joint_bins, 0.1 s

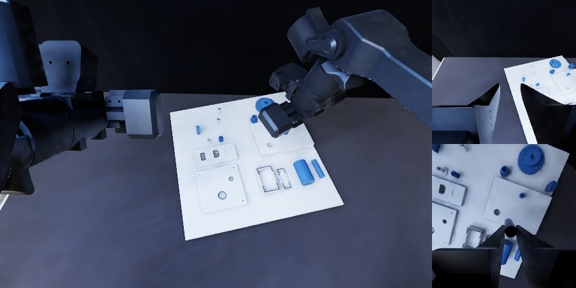R joints 21 127 122 -74 -3 -12, 441 -72 123, 18 11 -98, 55 -83 0, 13. L joints 1 69 73 -44 1 1, 349 253 273, 77 -1 -64, -1 -100 1, 29. Camera 118 70 538, 52 6 -85, 5 -100 -4

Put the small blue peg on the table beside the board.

127 128 128 129 128 128 19 128 128 128 128 128 128 87
